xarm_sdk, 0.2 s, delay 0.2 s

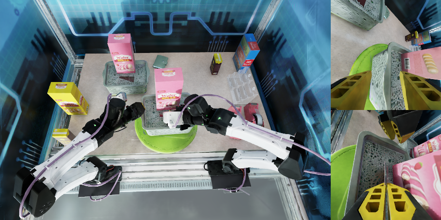R 199 -32 203, 43 65 -63, 81 2 58, 0. L 247 113 185, 65 -50 -56, 2 -73 68, 51. Camera -173 33 931, 48 -5 -87, -7 -100 2
right.set_servo_cartesian([198.7, -32.3, 203.1, 137.3, -31.3, 117.3])
right.set_gripper_position(4)
left.set_servo_cartesian([247.2, 113.3, 185.2, 129.7, -27.9, 31.2])
left.set_gripper_position(465)

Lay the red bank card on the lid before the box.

right.set_servo_cartesian([200.8, -31.1, 196.5, 136.8, -31.3, 117.1])
right.set_gripper_position(259)
left.set_gripper_position(453)
